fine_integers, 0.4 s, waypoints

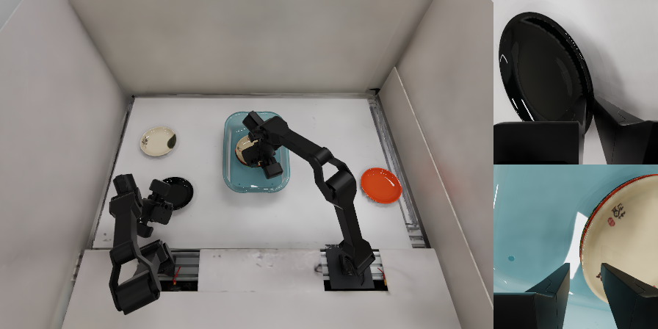R 369 -28 68, 13 5 -99, 92 35 14, 26. L 192 339 44, 35 -16 -92, -84 37 -39, 5. Camera -143 38 948, 49 0 -87, -1 -100 0
36894,-2776,6819,17331,25191,1772,2629,19240,33922,4371,-15770,24171,-4921,511

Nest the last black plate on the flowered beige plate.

34524,-8656,13043,17318,25210,1815,2675,20196,32806,14672,-15842,24139,-4836,0
